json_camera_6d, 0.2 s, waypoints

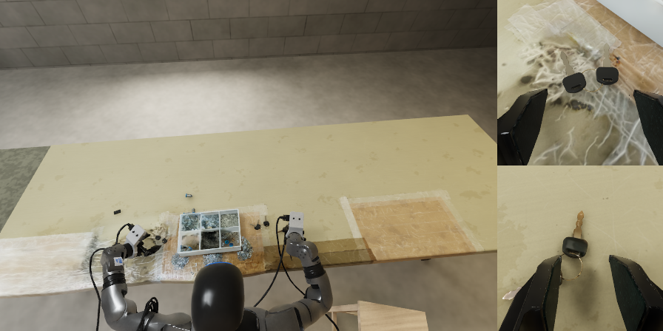R 175 243 1021, 12 -15 98, 99 8 -11, 35. L -364 290 992, 51 -4 86, 77 47 -43, 66. Camera 963, -3 -65 -76
{"right": {"position": [0.175, 0.243, 1.021], "rotation": [0.065, -0.985, -0.158, 0.991, 0.083, -0.109], "gripper": 0.035}, "left": {"position": [-0.364, 0.290, 0.992], "rotation": [0.385, -0.882, -0.270, 0.771, 0.469, -0.431], "gripper": 0.066}}

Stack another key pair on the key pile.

{"right": {"position": [0.169, 0.236, 1.018], "rotation": [0.057, -0.983, -0.177, 0.992, 0.075, -0.097], "gripper": 0.035}, "left": {"position": [-0.364, 0.290, 0.992], "rotation": [0.385, -0.882, -0.271, 0.772, 0.469, -0.430], "gripper": 0.067}}
